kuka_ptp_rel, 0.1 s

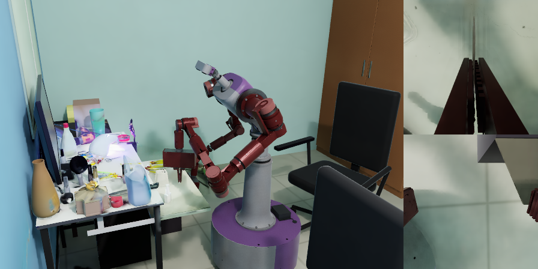R joints 118 -76 -88 -77 16 52 -7, 319 -406 -488, 15 -2 -99, 2 -100 2, 92. L joints -16 76 -20 -108 -65 109 30, 515 153 -40, 0 0 -100, -91 40 0, 1. Base. Camera 869 1752 801, -27 -90 -34, -96 28 0

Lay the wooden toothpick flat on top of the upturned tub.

L: PTP_REL {A1 -1.94, A2 1.81, A3 -1.08, A4 1.62, A5 -1.53, A6 1.29, A7 -0.30}
L: GRIP(0.0)
